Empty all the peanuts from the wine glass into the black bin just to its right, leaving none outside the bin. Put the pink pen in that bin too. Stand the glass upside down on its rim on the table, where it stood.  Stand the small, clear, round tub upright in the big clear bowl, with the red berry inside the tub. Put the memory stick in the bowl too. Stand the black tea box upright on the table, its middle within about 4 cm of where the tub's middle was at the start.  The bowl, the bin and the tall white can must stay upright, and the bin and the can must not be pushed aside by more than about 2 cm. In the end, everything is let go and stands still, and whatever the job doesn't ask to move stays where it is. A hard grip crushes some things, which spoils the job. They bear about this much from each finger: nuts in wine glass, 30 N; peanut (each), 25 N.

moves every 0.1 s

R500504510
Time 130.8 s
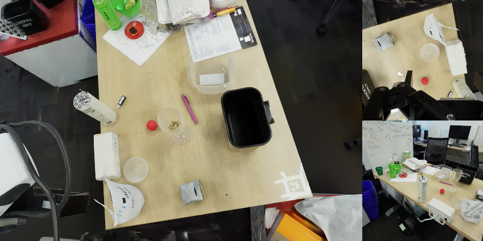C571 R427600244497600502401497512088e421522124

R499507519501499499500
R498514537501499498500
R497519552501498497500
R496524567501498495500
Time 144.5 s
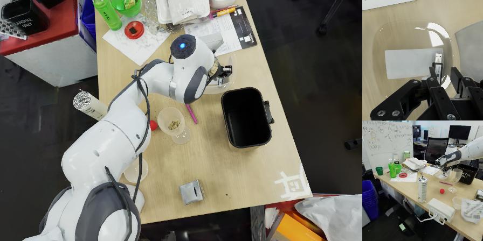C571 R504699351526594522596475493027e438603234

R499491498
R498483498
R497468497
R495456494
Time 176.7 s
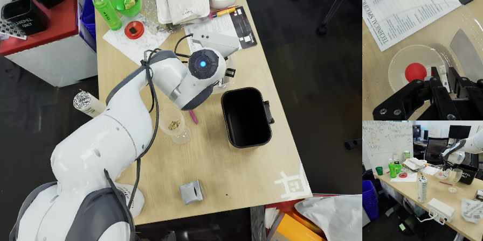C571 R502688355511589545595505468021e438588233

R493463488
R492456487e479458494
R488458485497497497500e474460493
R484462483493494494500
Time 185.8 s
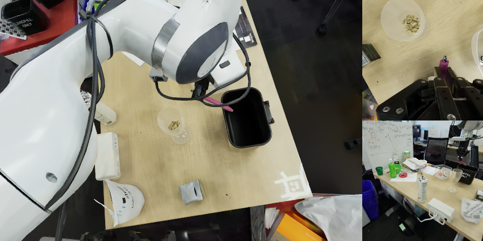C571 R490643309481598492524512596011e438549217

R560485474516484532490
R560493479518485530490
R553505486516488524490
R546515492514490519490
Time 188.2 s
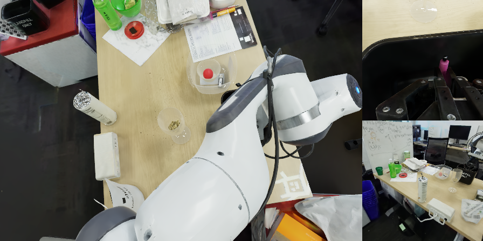C571 R513680300443582509503491600011e471579217

R505501498498501497490
R502500499
hold
hold
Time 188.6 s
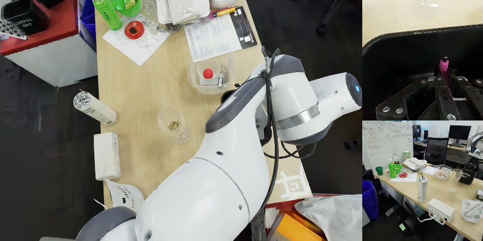C571 R514680300445583508503492600011e471579217

R499498499
R499498499
R499498500
R499498500
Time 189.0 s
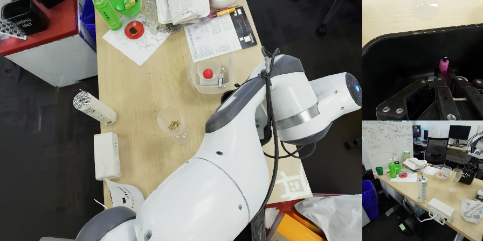C571 R514680300445583508504493600011e471579217

R499498499
hold
hold
hold
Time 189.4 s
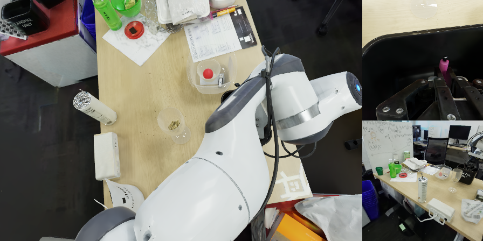C571 R515680300445583508504493600011e471579217

R499500499
R499500499
R499500499500500500515
R499500498500500500515
R499500498500500500515
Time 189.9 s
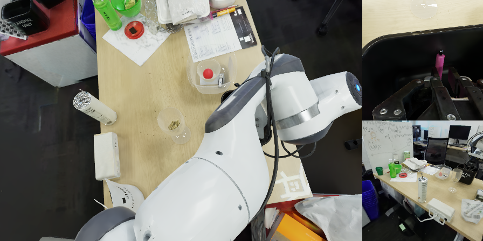C571 R514680300445583508504493600023e471578217

R500499499500500500506
R502489499
R503479499
R505460498
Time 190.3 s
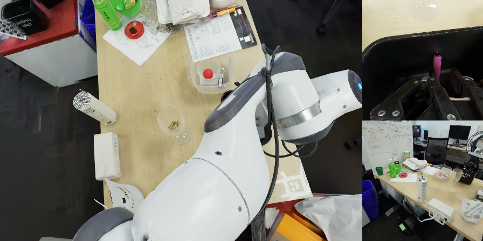C571 R515677300446583509504492600027e471577217

R507445497
R506440492
R504442488
R495455476498499498500
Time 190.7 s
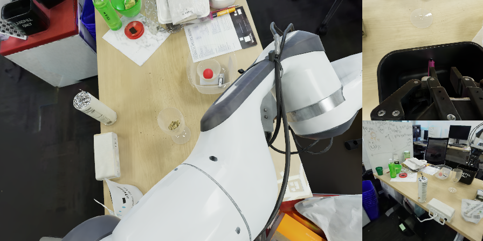C571 R517660299446584509504492600027e469568214

R485467465498498497500
R472482452497497495505
R464491444499495493505
R457500437501492491521
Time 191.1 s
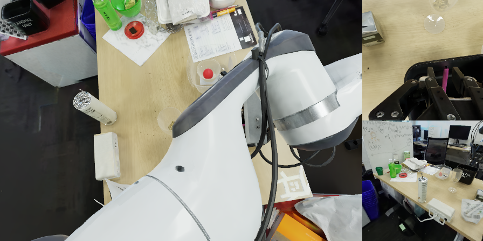C571 R511655288451587504501496600033e461553210

R452505432503489491517
R449511429505487489535
R448515429507485488525
R449519430507485484535
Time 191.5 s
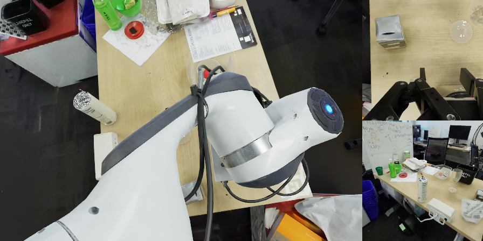C571 R497660271461592500488495599059e448536201

R451520432506486481529
R453523434505488477524
R454525437505489474514
R461529446505492477505
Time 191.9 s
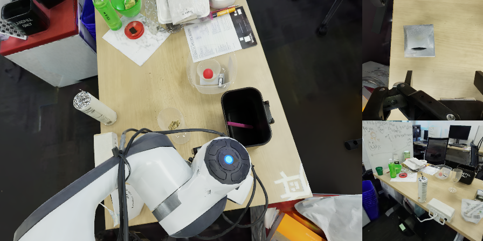C571 R482670253484599497474499596088e437526189

R467532456504495480500
R482529472504498487500
R495526486503499492500
R505515498502501496500
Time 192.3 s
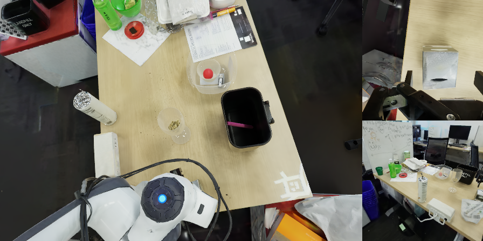C571 R472679242498600498468501595088e433523185

R511508505501502497500
R512504509
R512502510
R511502510
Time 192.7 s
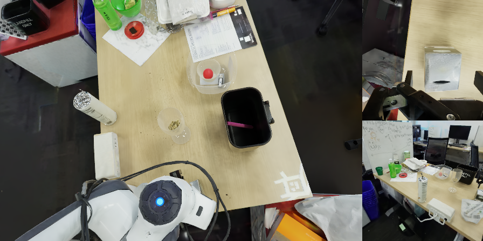C571 R473680241499600499468501595088e433524186

R511502510
R510502509
R509502507
R507502504
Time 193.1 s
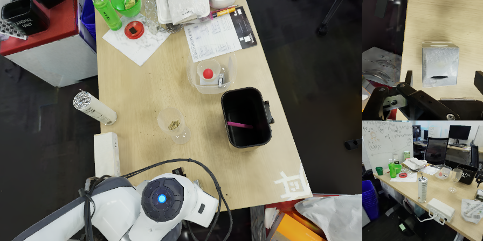C571 R475680243500600499470501595088e433524187

R504501502
hold
hold
R498499499
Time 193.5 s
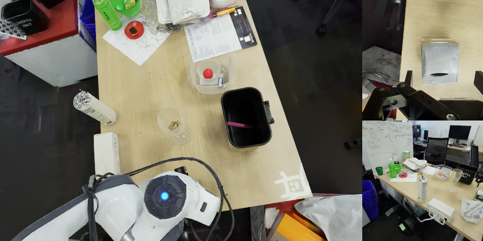C571 R476681244500600499471501596088e433525189

R498499499
R498499499
R498499499
R498499499
R498499499
R498499499
R498499499
R498505499501499501500
R498511499
R498517498500498501500
R501523498
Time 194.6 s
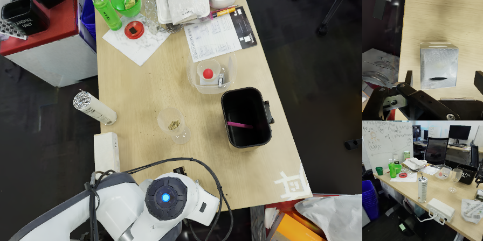C571 R474682244499600500470500596088e433525189

R503526498
R505527500
R506527502
R506527504
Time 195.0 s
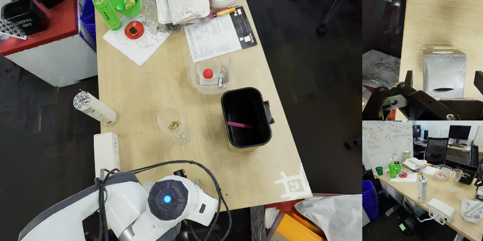C571 R473688242498600499470500595088e435529195

R506526504
R506525504
R506519504
R506513505
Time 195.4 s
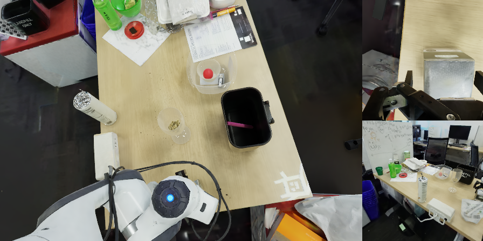C571 R474694242499600499470501595088e437532200

R506508505
R505505505
R504504504
R504504504
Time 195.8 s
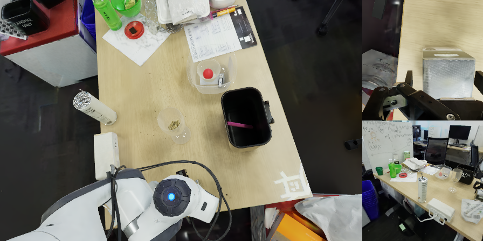C571 R474695243499600499469501595088e437533201

R504505503501499499460
R503505502501499499460
R501503501500499500460
R500502500500500500460
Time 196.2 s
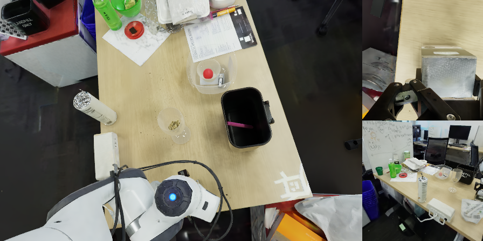C571 R475696243500600500469500595063e438534202

R500500500500500500460
R499500500500500500460
R499500500500500500460
R498494500500499500460
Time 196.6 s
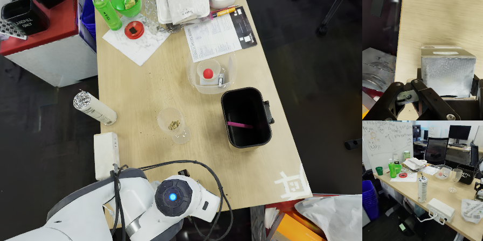C571 R475696244500600500469500595062e438533201

R497488501
R490479506500495500490
R482470511500492500490
R464466520500485501490
R448466528500480501490
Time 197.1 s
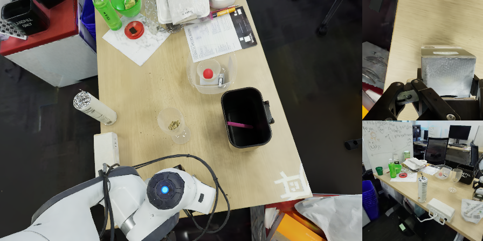C571 R471691249501600501458500591061e435532200

R434471534499474501490
R427476536499471501490
R424480536498470501490
R423482536498469500490
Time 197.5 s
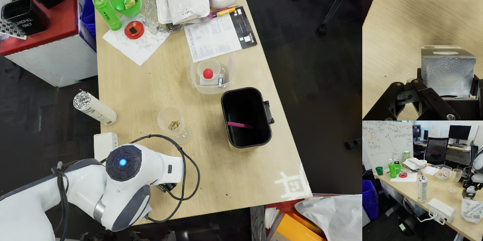C571 R451686262500600502433499574061e427529198

R426485528498468500490
R430487521498467500490
R442493507498469500490
R454498497498471499490
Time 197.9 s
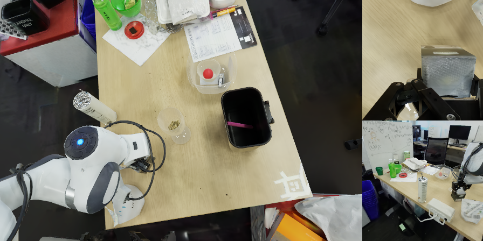C571 R429684271498600502413498549061e421530198

R471505492498478499490
R483511491498485498490
R493520492498491498490
R499527495499495498490
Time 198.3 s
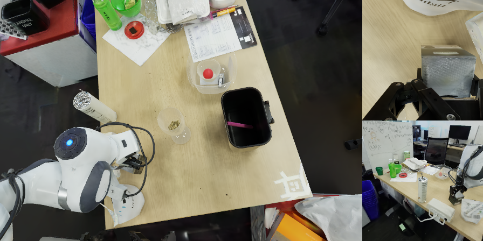C571 R423687269498600500407498536061e419531200

R500528497499497498490
R501526499
R500517501
R500508502
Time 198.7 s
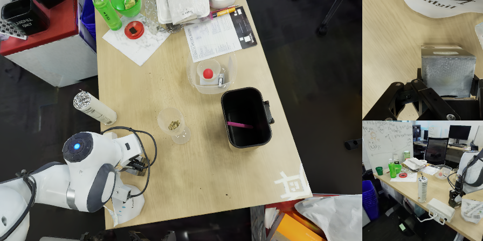C571 R423695268500600499406500534061e419535206

R500502502
R500498502
R500497501
R500497500
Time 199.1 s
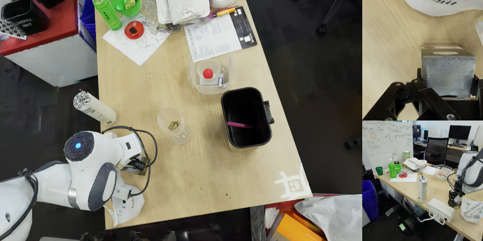C571 R423695269500600500406500534061e419536206

R500498499
R500498499
R500498499
R500498499
R500498499
R500498499
R500498499
R500497499500500500525
R500497499500500500525
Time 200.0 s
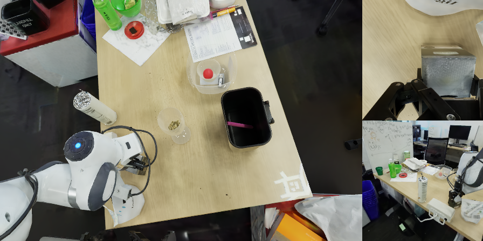C571 R423695269500600500406500533065e419536206

R500497499500500500525
R500498498500500500518
R501489497499500500508
R501481496
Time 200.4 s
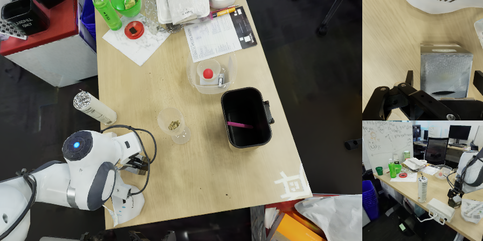C571 R423694270500600500406500533087e419535206

R501472496
R502465496
R502463495500502500500
R501464494500503500500
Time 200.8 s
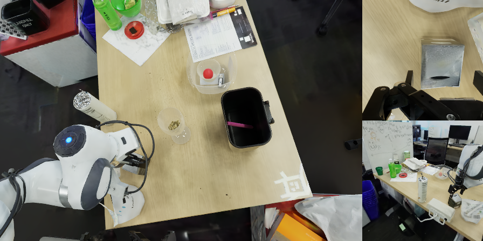C571 R424685271499600501405499532087e420530199

R503471493501510503500
R506478494502516505500
R511489495502526510500
R516496497503533514500
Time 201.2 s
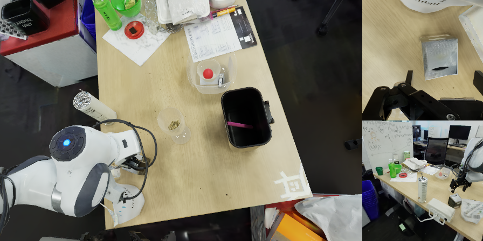C571 R426678270493600504412492547087e422526193

R519503499503537518495
R521507502503538519495
R523509504503539520491
R524512505502540520495
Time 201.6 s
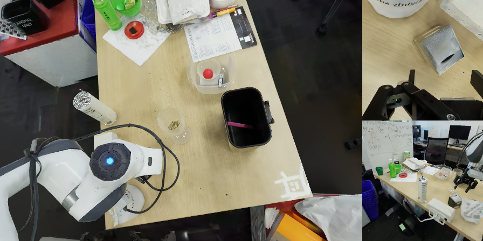C571 R432678270477596514441475577078e428526192

R524514506502540521489
R524516508502540522494
R526515511503541522487
R528514513504541522493
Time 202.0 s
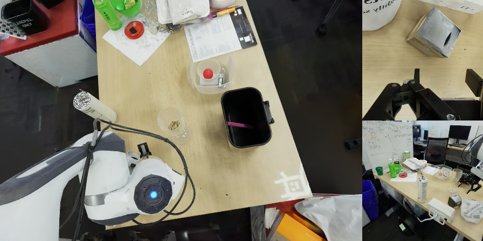C571 R440680269466589530484463592065e434527193

R531512513506541522487
R533511513508541522493
R534511513510540524488
R535511513510540525493
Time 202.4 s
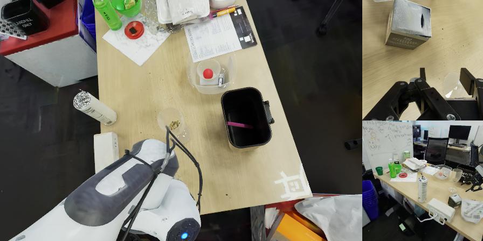C571 R449680272464577553531456585051e442529193

R535513514510539527490
R535515513509538529495
R531518514508536532495
R528520515508534535500
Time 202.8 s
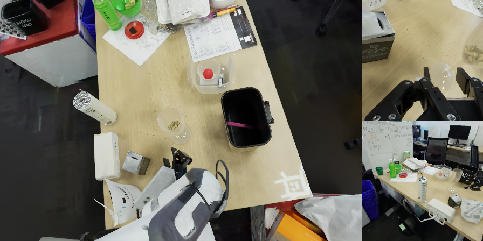C571 R459680275467558575570462560043e452534194

R524524519507532538500
R523528524506530540500
R517534529504524535500
R512540534503519530500
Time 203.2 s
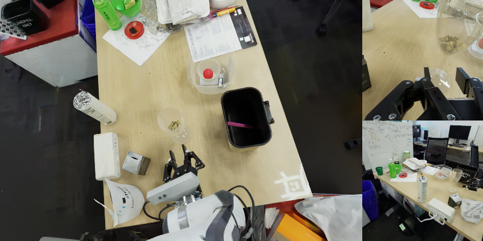C571 R465682280472538588592485536043e463543198

R504540533501512522500
R499538531500508515500
R499531522499505509500
R500524514498504506500
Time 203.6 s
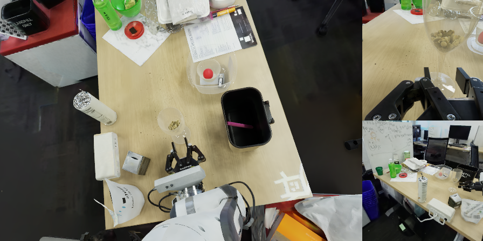C571 R465689288473532591595496530043e469552203

R502518507497504505500
R502515504497503504500
R502514502497503504500
R501514502497503504500
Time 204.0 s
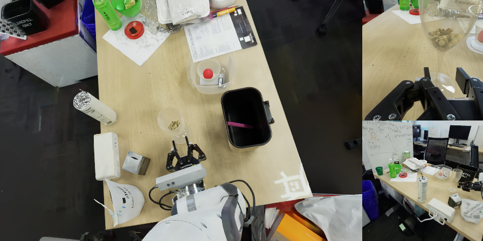C571 R465690289473531591596498529043e470554204

R500514501497502503500
R499511501498501502500
R499507501
R499503501
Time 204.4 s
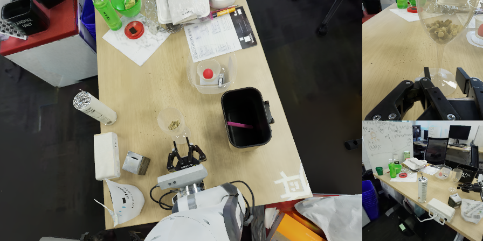C571 R465693289474532591596501527043e471556205

hold
hold
hold
hold
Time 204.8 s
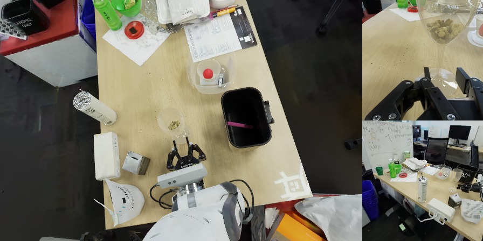C571 R465693290474532591596501528043e471556205

R501499499
R501498499
R501498499
R501498499
R501498499
R501498499
R498499508502500500500
R495501517504500501500
R492504525506500502500
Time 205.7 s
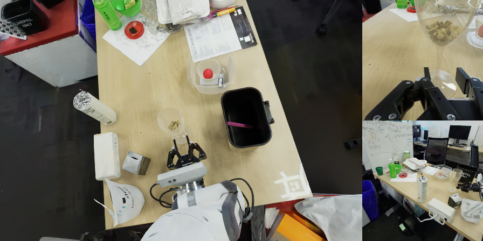C571 R465692291474531591596500527043e471556206

R489508530508500502500
R489511528507501503500
R491514524506501502500
R495512516504501502500
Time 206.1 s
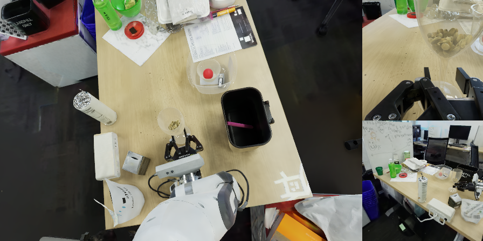C571 R462693299473528592596501527043e470560209

R498509510504500501500
R500507506503500501500
R500505504503501500500
R499505503503501501460
